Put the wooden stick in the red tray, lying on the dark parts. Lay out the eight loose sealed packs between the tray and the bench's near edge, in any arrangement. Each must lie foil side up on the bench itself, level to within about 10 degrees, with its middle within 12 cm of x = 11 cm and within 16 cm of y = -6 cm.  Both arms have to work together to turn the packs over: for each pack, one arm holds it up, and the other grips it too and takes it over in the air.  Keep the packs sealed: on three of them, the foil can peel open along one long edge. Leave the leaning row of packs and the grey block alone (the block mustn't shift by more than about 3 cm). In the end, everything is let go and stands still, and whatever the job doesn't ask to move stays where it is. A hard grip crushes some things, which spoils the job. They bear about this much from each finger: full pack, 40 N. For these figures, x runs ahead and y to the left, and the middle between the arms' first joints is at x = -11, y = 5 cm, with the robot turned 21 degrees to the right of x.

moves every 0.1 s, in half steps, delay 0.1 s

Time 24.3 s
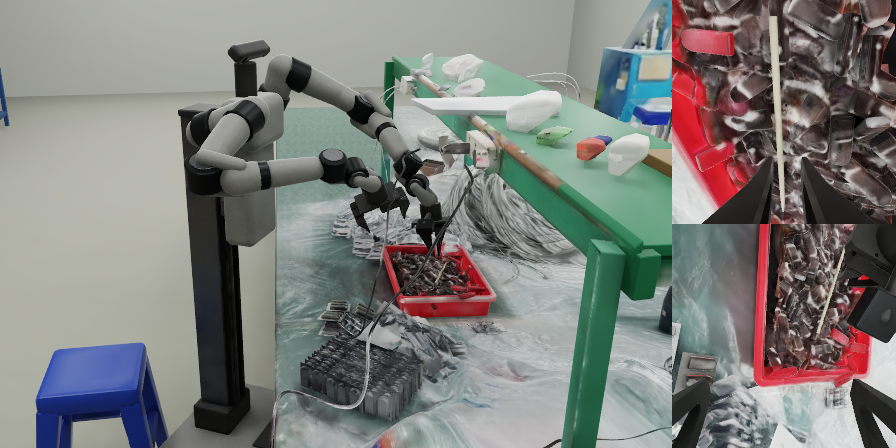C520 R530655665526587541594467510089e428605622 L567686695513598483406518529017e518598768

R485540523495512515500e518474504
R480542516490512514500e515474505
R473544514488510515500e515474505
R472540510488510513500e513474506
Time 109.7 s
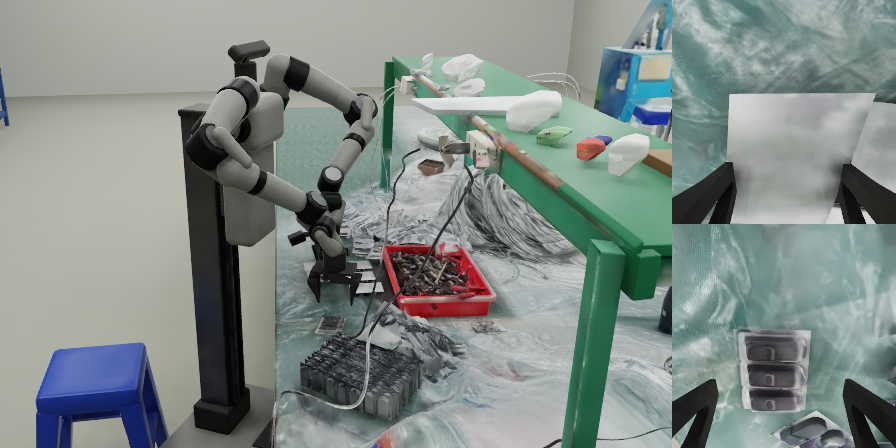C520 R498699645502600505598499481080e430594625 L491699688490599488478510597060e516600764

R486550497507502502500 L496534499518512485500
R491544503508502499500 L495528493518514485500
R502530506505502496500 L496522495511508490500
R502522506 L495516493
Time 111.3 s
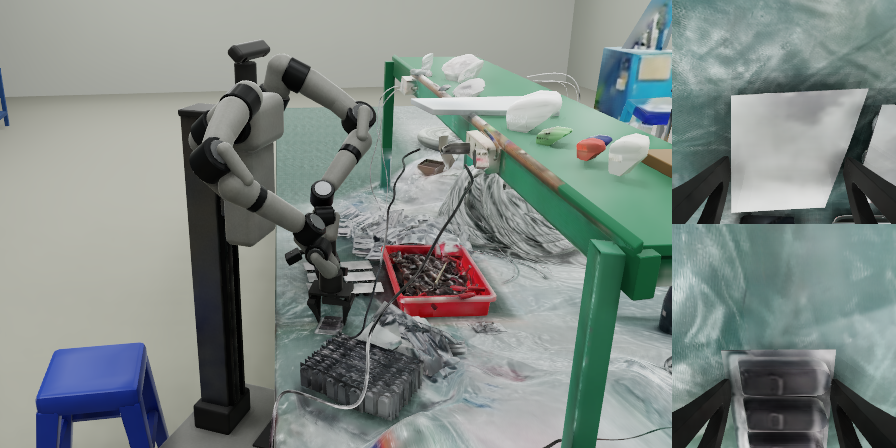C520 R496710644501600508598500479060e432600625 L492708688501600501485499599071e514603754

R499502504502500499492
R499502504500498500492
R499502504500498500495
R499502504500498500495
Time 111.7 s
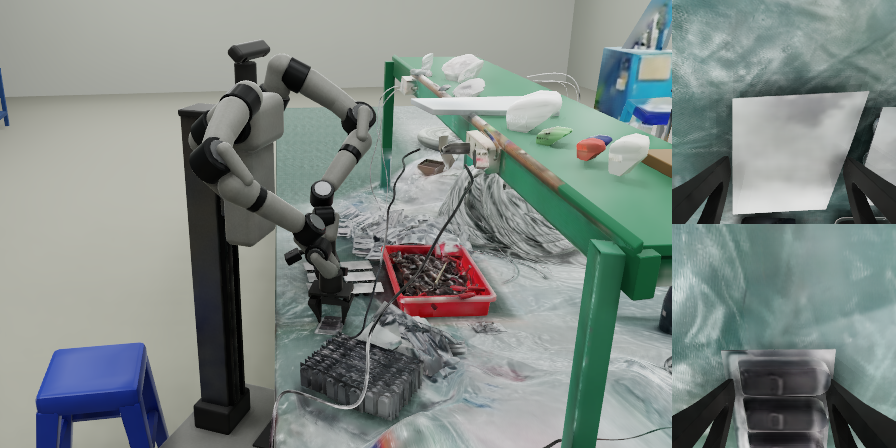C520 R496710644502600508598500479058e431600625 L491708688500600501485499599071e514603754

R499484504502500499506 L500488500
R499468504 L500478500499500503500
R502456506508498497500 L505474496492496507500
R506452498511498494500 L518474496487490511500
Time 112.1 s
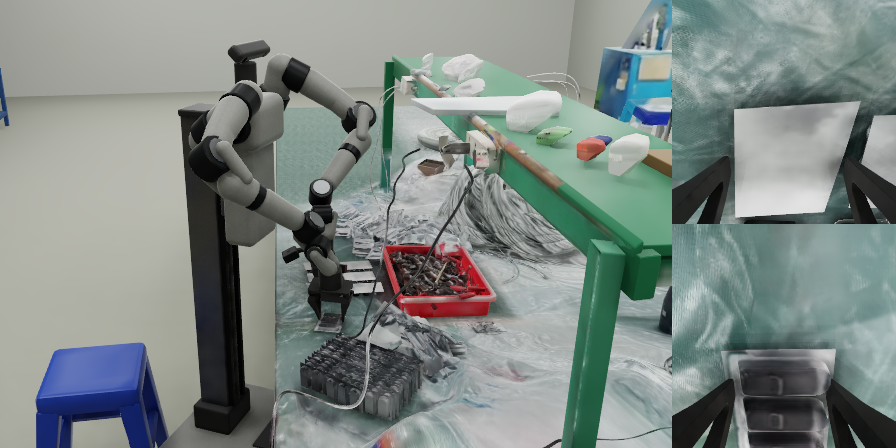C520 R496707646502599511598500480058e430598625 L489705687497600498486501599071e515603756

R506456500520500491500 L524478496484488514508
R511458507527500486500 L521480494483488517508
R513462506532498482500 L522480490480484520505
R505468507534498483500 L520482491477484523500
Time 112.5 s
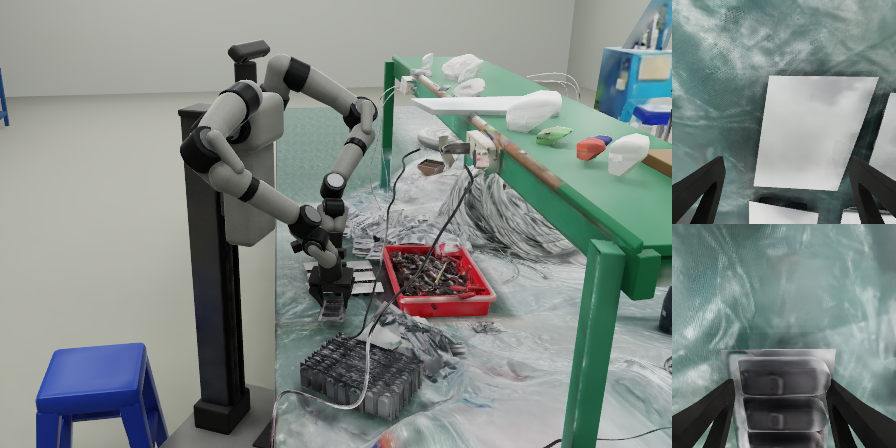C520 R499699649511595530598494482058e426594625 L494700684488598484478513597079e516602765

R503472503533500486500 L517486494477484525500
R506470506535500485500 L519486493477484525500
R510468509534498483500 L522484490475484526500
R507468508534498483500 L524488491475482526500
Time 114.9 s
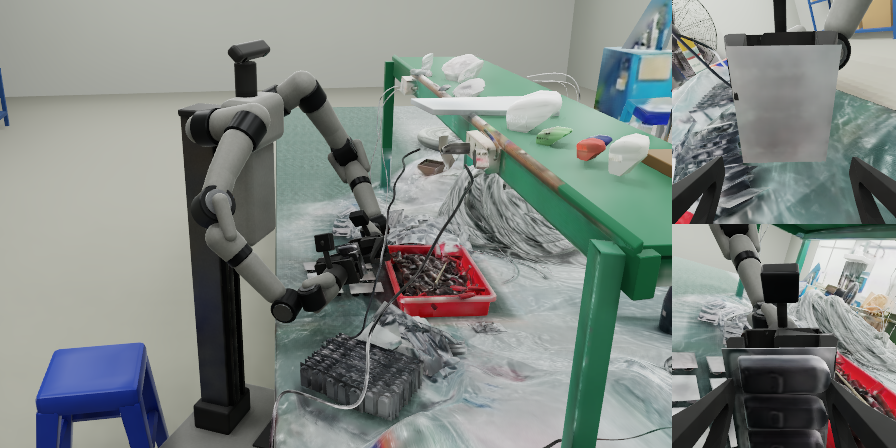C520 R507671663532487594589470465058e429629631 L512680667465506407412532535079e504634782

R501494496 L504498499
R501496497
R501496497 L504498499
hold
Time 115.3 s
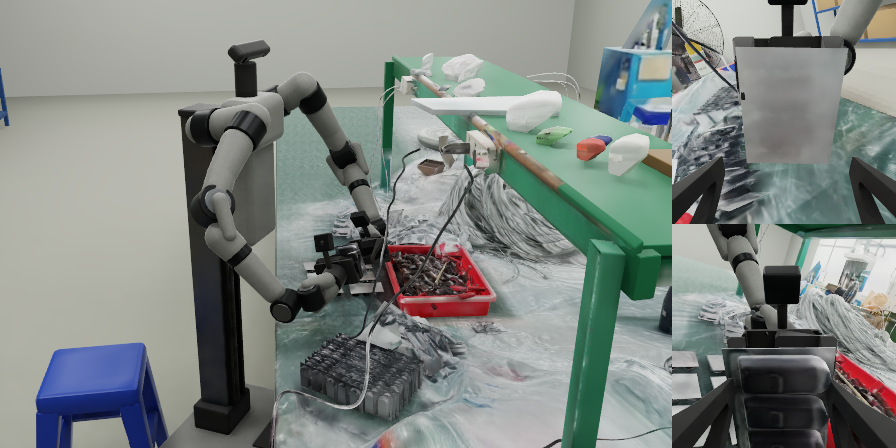C520 R507671662532487594589470465058e429629631 L512680667465504406411531534079e504636781

hold
hold
hold
hold
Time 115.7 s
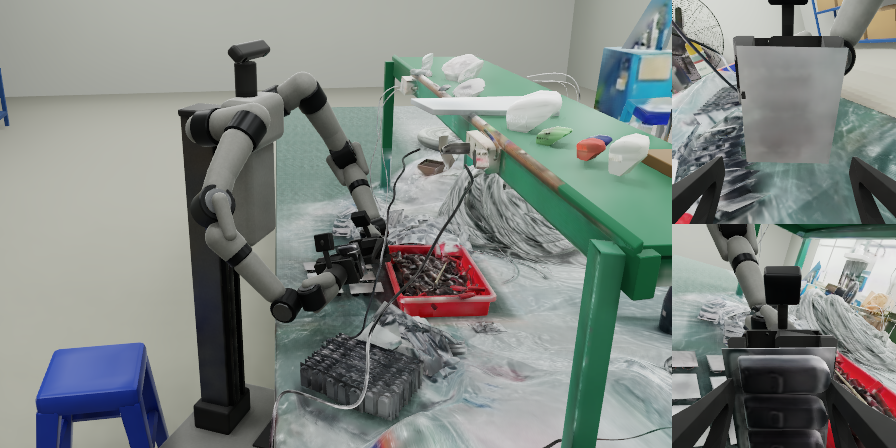C520 R507671662532487594589470465058e429628631 L512680667465504406411530534079e504636781

L493498486501500497500
L485494471
L483490464502498495500
L479488465
L484496474
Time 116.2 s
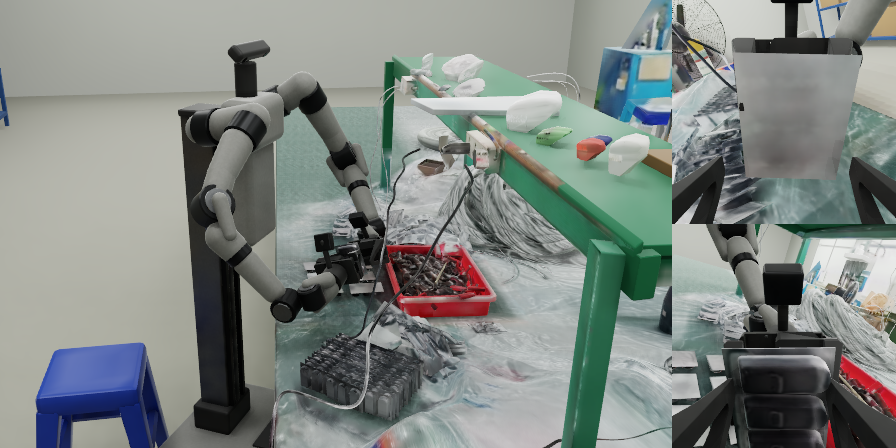C520 R507671662532488594589470465058e429628631 L511679662467505406411531533079e504637779

L493496479
L496498489501500497495
L499500496501500497495
L500502500501500497492
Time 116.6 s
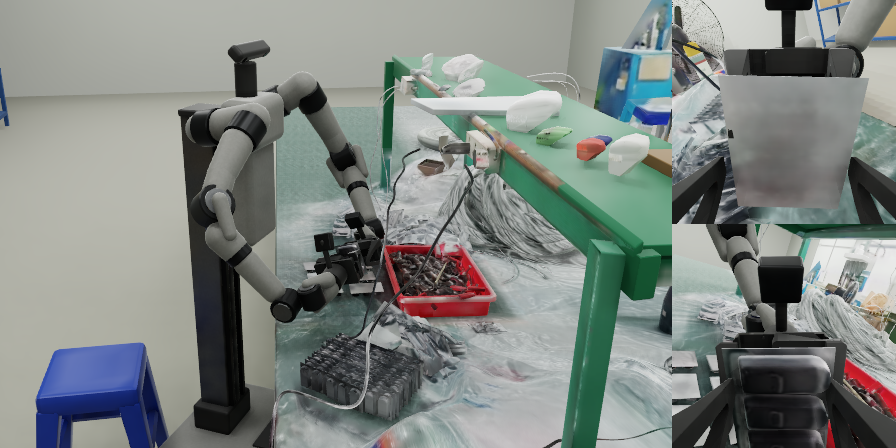C520 R507671662532488594589470465058e429628631 L509678659466505406411531534074e504637777

L499502498501500497492
L499502498501500497492
L499500498499500498492
L500500500500500500492
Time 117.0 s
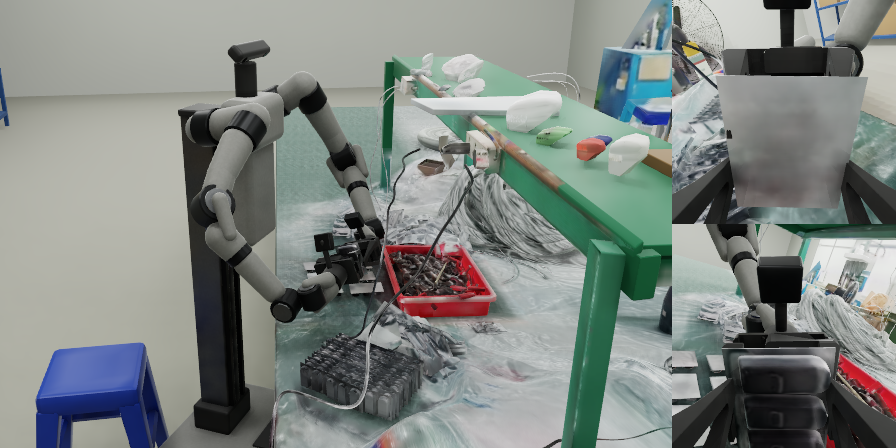C520 R507671662532488594589470465058e429628631 L509678659466505406411532534063e504637777

L500500500500500500492
L500500500500500500492
L500500500500500500495
L500500500500500500495
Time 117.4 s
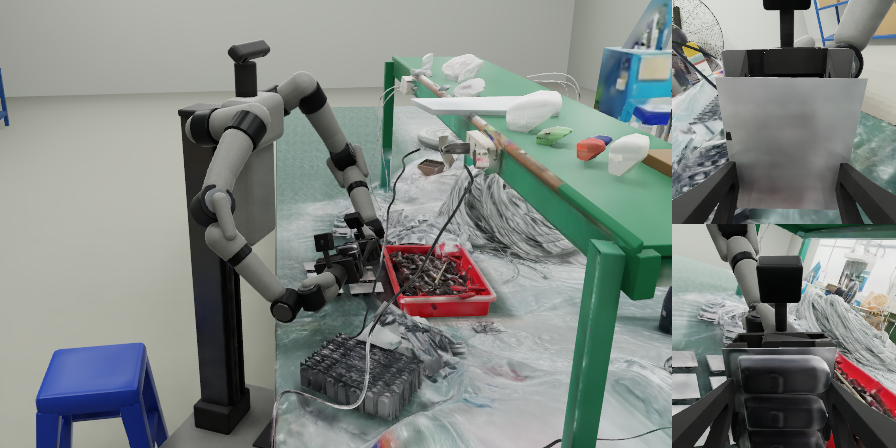C520 R507671662532488594589470465058e429628631 L509678659466505406411532534058e504637777

R500500500500500500514 L500500500500500500506
R500500500500500500512
R500500500500500500508
hold
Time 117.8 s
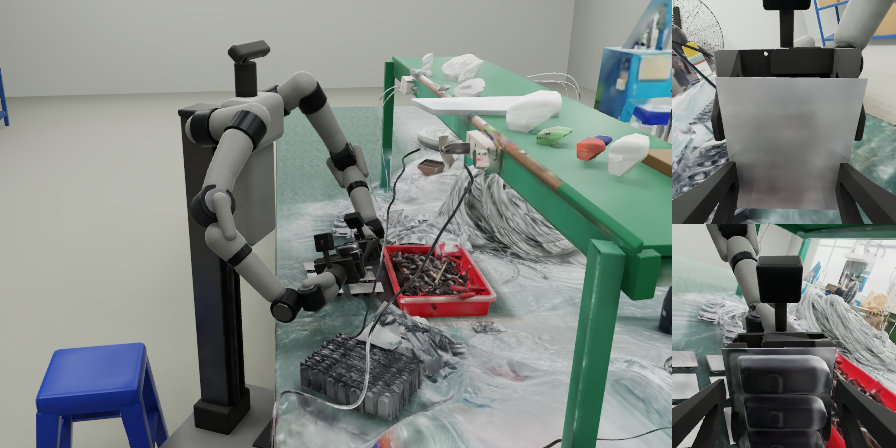C520 R507671662532488594589470465070e429628631 L509678659466505406411532534058e504637777

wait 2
R493504479496500501500 L502500506
R488508460494500500500 L506502511503500497500
R489514453484500504511 L507506512508504493500
R488524460477498508511 L512510515513506489500
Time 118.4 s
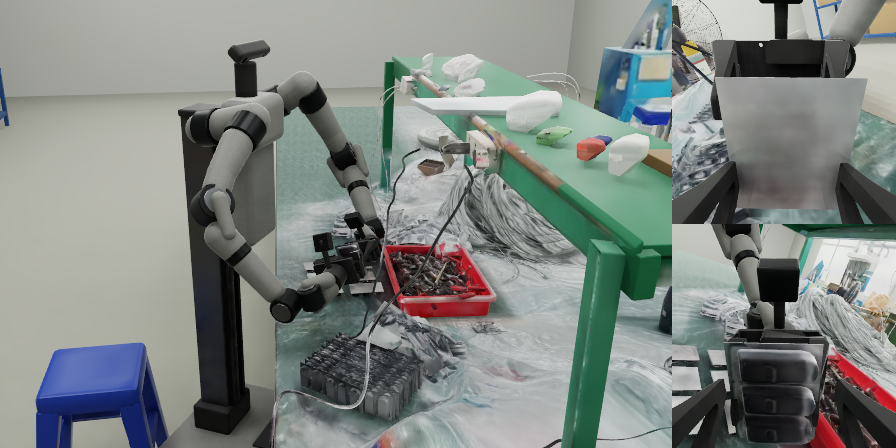C520 R506670656532492594588467467074e429627630 L509679660466508406412533535058e505635778

R489524470470496511507 L510512511516508486500
R495520468465498510500 L508514510519510482500
R499520467463498509500e498460484 L508514510521512482500
R499522468461498510500e497460486 L510514509521512482500
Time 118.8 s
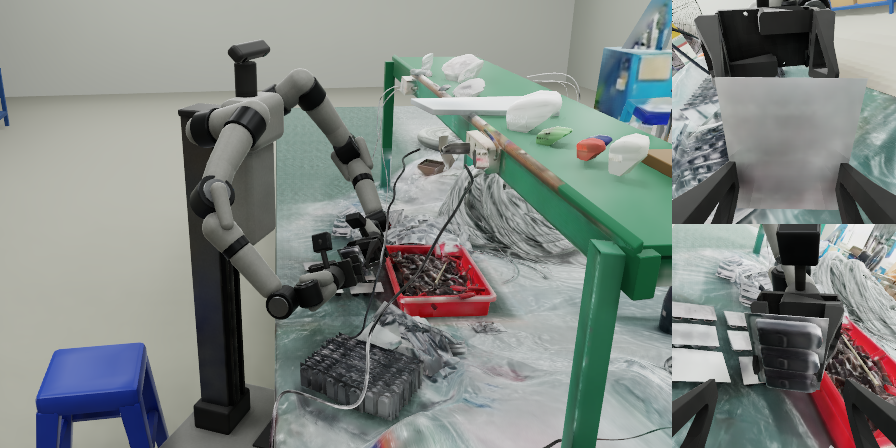C520 R504675650528516595591465479080e429620627 L511682662462523410418537544058e508630778

R500522470462500512500 L512516509522512479500
R501518472461498510500 L507518508524514479500
R500518470459498510500 L509516507524514479500
R500520470461498510500 L511514507524514479500
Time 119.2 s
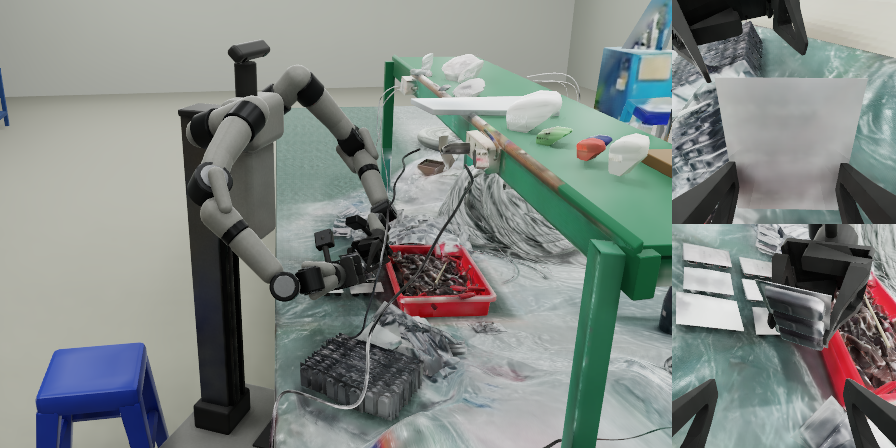C520 R504679645524544587594467490080e429612625 L514686664460543419428539557058e511624777

R500520470461498510500 L508512504523514481500
R499522468462498512500 L505510502523514481500
R498520471459498510500 L508512504522514479500
R500518470458498509500 L508514504524514479500
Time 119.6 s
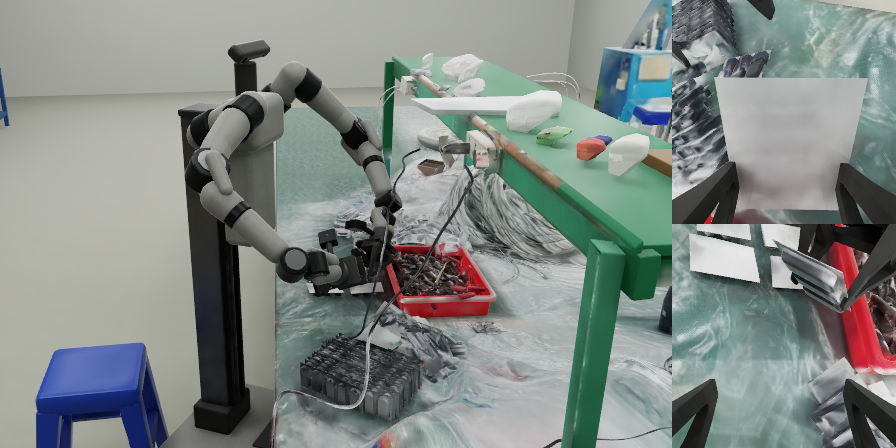C520 R504683639518567572596472502080e428604624 L516689665460560431439538569058e514617773

R497518469460498508500 L510514503524514479500
R499520467461500510500 L508514504522514479500
R497522469461498510500 L510514505522514479500
R500520470460498508500 L511516507525512480500
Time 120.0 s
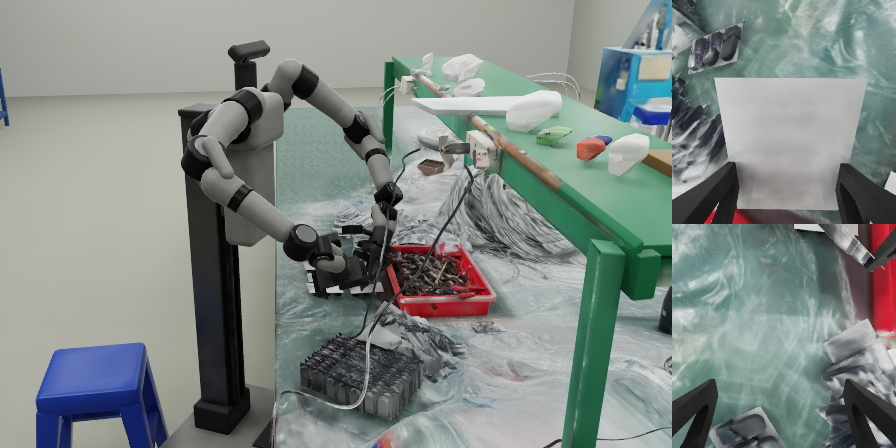C520 R504687634512585551597480511080e427597623 L517692665464576445451535580058e515612769

R500518470460498508500 L513516506525512480500
R499518468458498509500 L510514503524512479500
R499518468458498509500 L510514505524512479500
R500516470460498508500 L510514505525514480500
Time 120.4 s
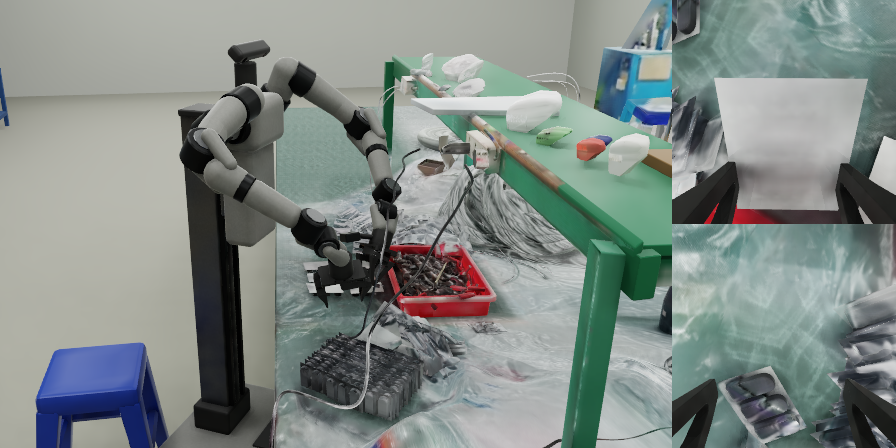C520 R504690628506597525598489518080e427594624 L519695667472588462462527589058e516608763

R495518470461496510500 L513514506525514480500
R497518474463496509500 L510514505522512479500
R502512487478498504500 L505506502512508487500
R504514501492500501500 L504504501508504493500
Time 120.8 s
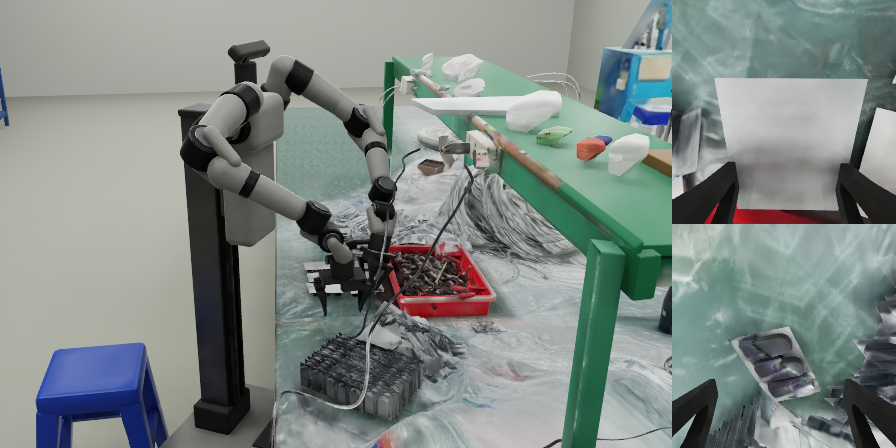C520 R503693622501600503598499521080e427593624 L520697668480595475472519594058e516606757

R502518499 L508506504511504494500
R500522500 L506508506511502494500
R497522503 L500502500507504495500
R495522498 L501502504507504495500
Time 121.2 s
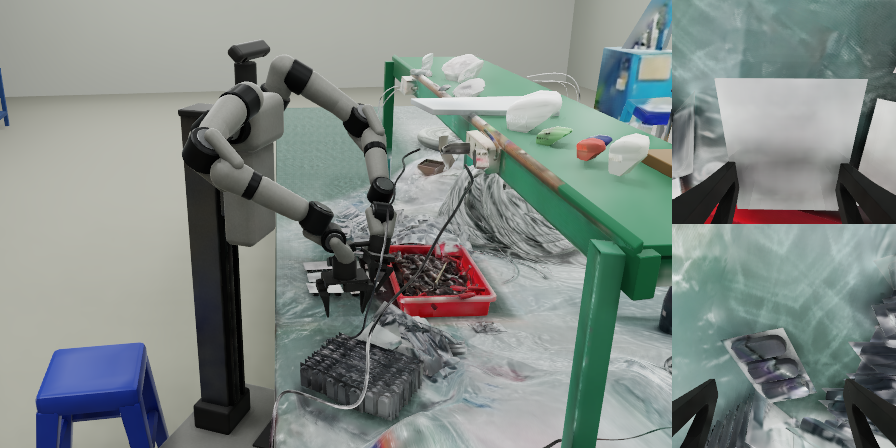C520 R504694623501600501598499522080e428594624 L521698668484597481475515596058e516605755

R497520499 L504504505507502495500
R497520499 L503504503507502495500
R498518501 L503504503507502495500
R499514498
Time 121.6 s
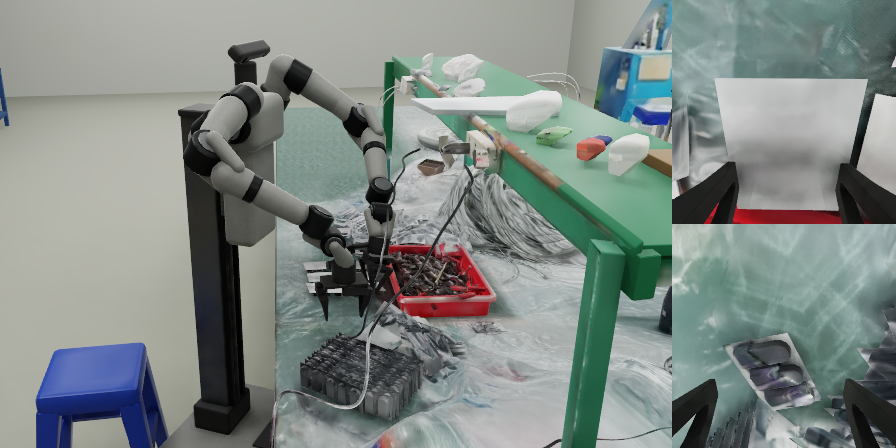C520 R503696623500600501598500522080e428596624 L522699668487598484477512597058e515604753

R499510498
R499508498 L501502504
R500508500 L501502504
R500508500
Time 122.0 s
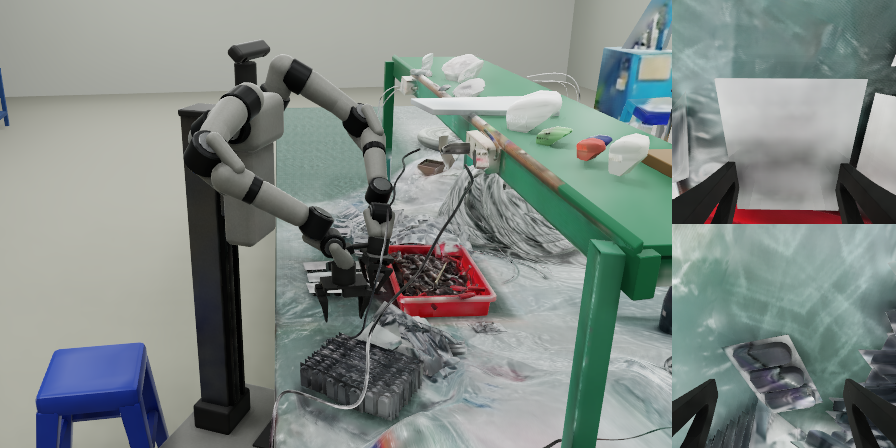C520 R503697623500600500598500522080e429596624 L522699668487598485477512597058e515604753

R500508500
R498506501
R499504498
hold
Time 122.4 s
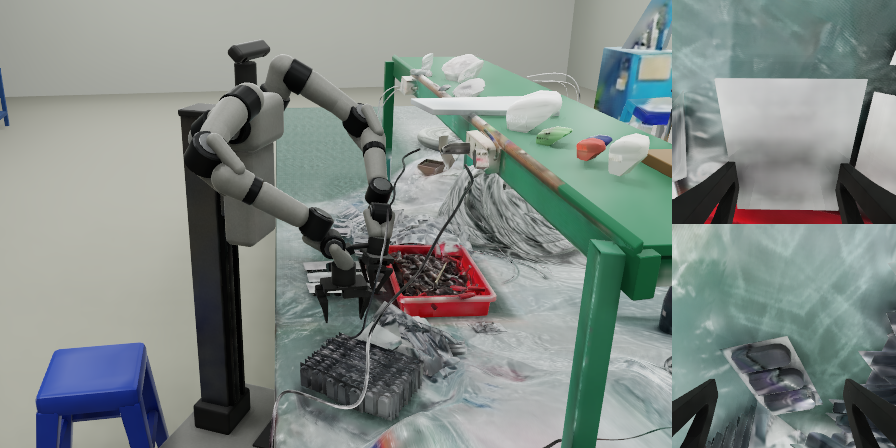C520 R503698623500600500598500521080e429596624 L522699668487598486477511597058e515604752

hold
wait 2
R494516496500484500500 L501512502504504494500
R490532489500468500500 L501524502511506490500
R483540493503460501500 L497526499513506489500
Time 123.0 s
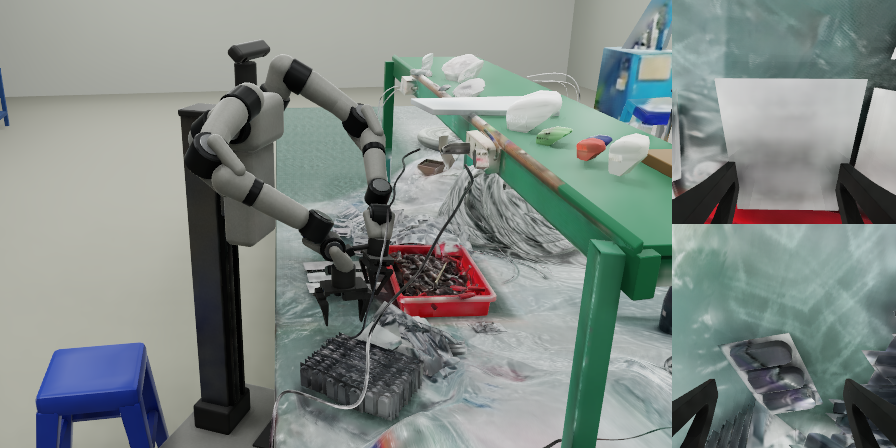C520 R502701621500600499595500531080e430598624 L523702669491599490480508598058e515604751

R490534495503460501500 L495522493511508490500
R494526496502460499500 L494522496512508491500
R495524498502460499500 L495522498512506491500
R496520499503474501500 L492516496507504495500
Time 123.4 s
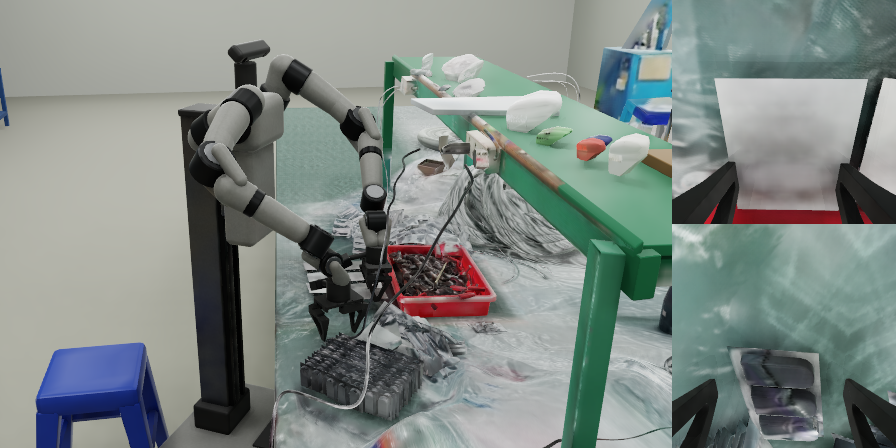C520 R500707619500600499583500556080e432603624 L524705669499600499484501599058e513605745

R499516503503488501500 L490512497
R502510506 L496512499
R501508504 L496514501
R501506502 L494512500
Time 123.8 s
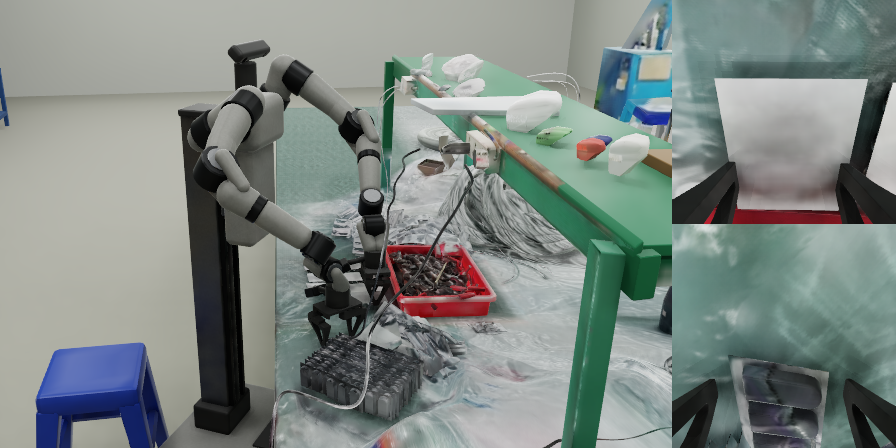C520 R500710619500600500580500560080e433605625 L524707669500600501485499599058e512607744

R501504502 L492510496
R500504500500500500495 L495506498498500501514
R500504500500500500495 L493504498498502501512
R499504504500500500492 L492502496499502503508
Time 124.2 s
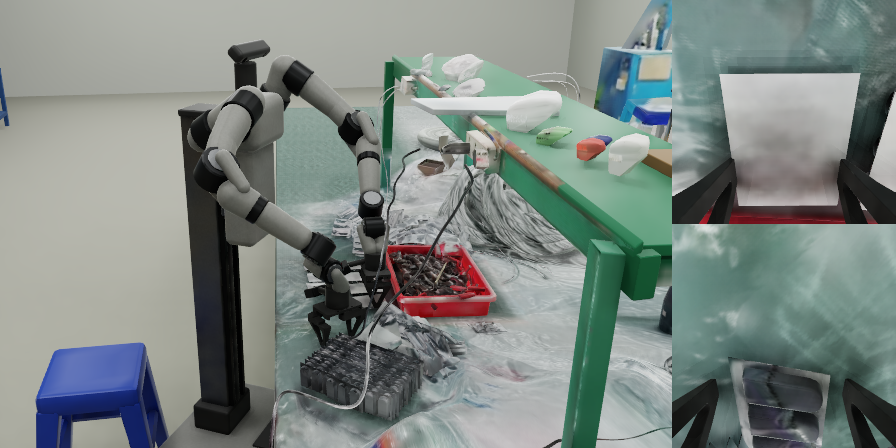C520 R500710619500600500580500560076e433605625 L524708669501600501485499599069e512607743

R499504504500500500492 L495502498
R501502504500500500492 L492500495
R499502504502498499492 L495502498
R499502504502498499492 L497500499
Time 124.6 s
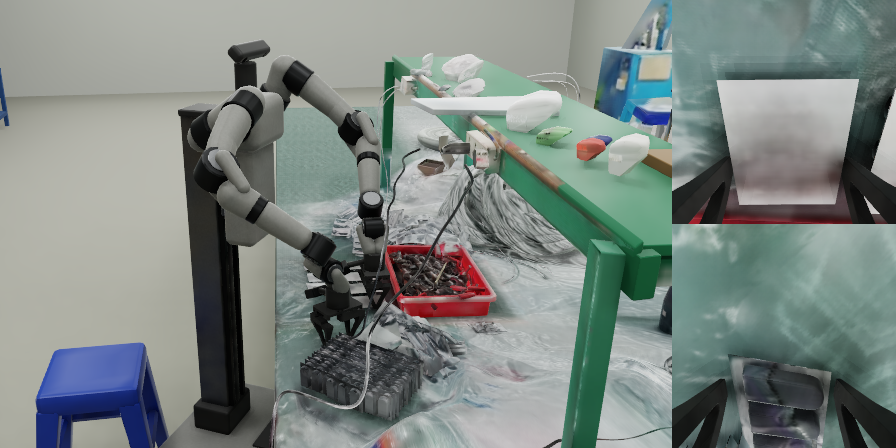C520 R500710618500600500580500560065e433605625 L523709669500600501485499599069e512608743

R500502506502500499492 L497500499
R500502506502500499492
R503502508502500499492
R503502508502500499492
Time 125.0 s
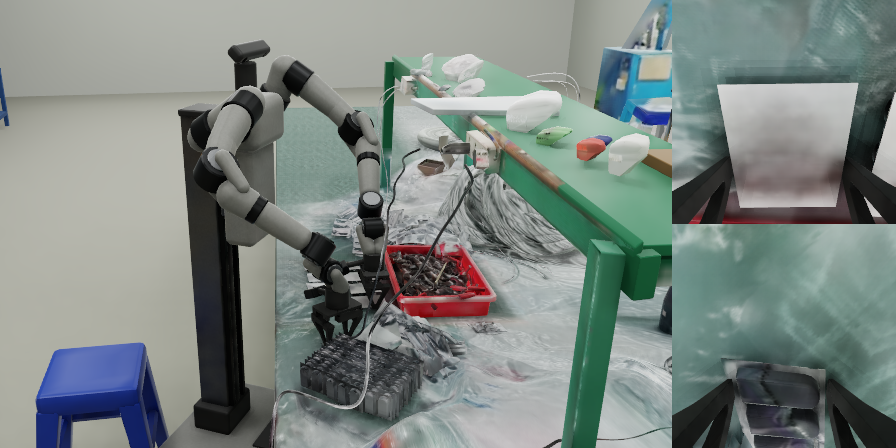C520 R499710618500600499580500560058e433605625 L523709669500600501486499599069e512608743

R503502508502500499495
R503502508502500499495
R503484508502500499506 L500490500
R503468509 L500480500498498501500
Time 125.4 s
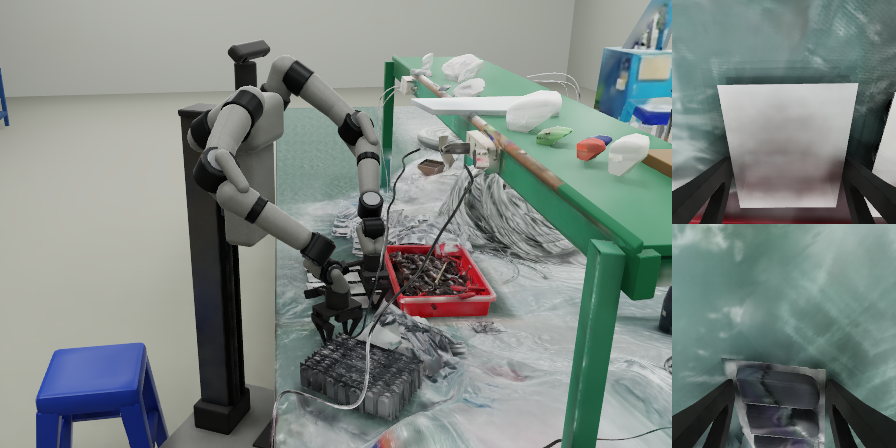C520 R500710619500600500580500560058e433605625 L523709669500600501486499599069e512607744

R501456508507502502500 L498474501492494507500
R501452496509504501500 L504472501488490509500
R499458504520506501500 L510476505485488512507
R500462513526510501500 L504480505482488515507
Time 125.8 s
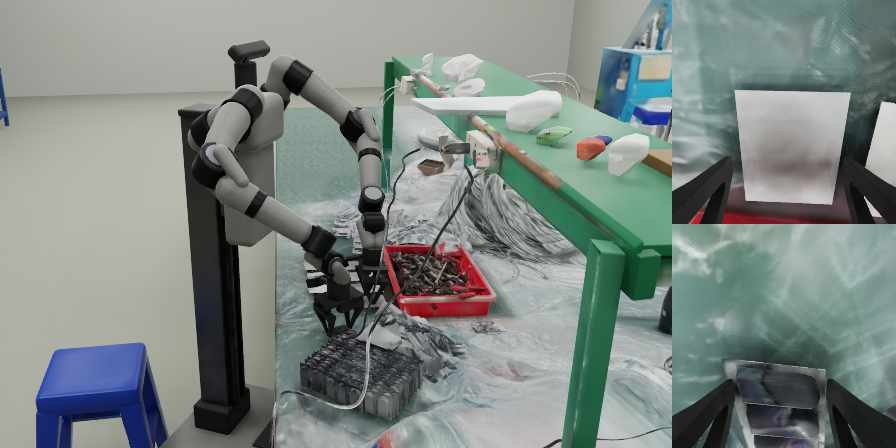C520 R501705623501600509581494559058e432603624 L521705668494600494482505598070e514606747

R502466518532510501500 L499480503477486519500
R503468526534510500500 L497482503476486521500
R504470524534512500500 L497484503477484523500
R504472535537510502500 L492488507477484523500
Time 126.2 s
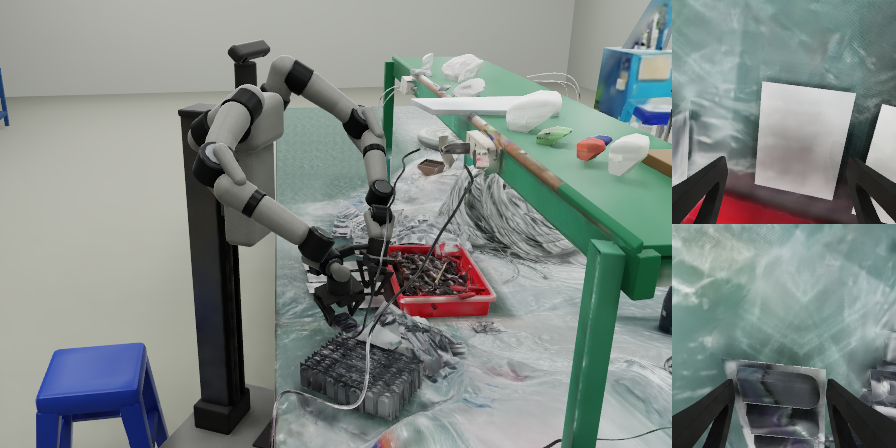C520 R502698629503594534586480547058e433603624 L521700668481595475471519594075e516607757

R503474531537510502500 L491486505475484524500
R503474531538508499500 L493486505475484524500
R503474531538508499500 L495486504477484523500
R503474533537510502500 L491486505477486523500
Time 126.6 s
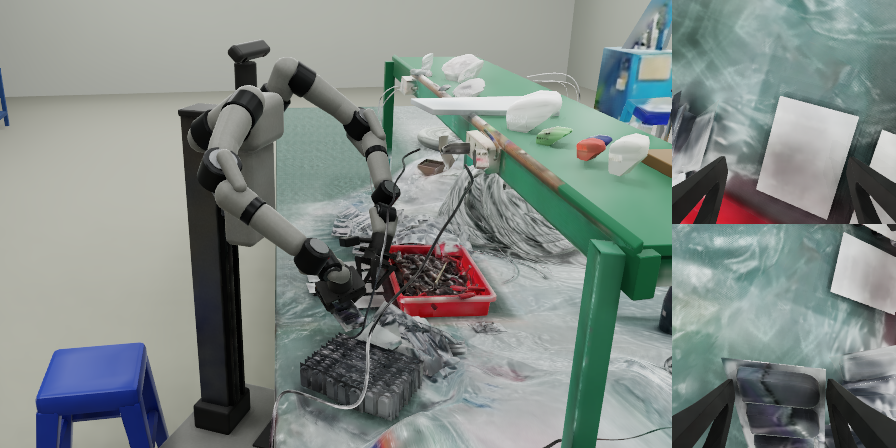C520 R503693636507581558589469533058e435607625 L519697668470585456458530586075e516610765

R504472535537510502500 L491484503475486524500
R505470532538508499500 L492486503475484524500
R499476532536508500500 L492486503475484524500
R500478534537508502500 L492486503475484524500
